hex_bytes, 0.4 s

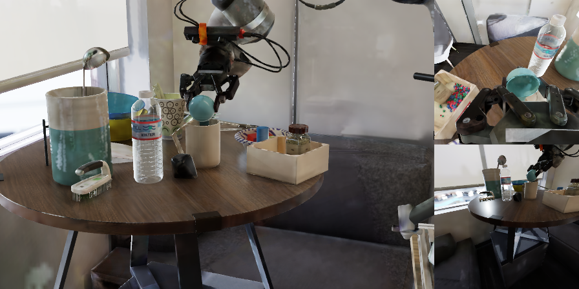R -36 323 1460, -19 56 -81, -97 1 24, 61. Camera 461, 0 27 96, 100 1 0

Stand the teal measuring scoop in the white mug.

7CC7F1825800800800C4B
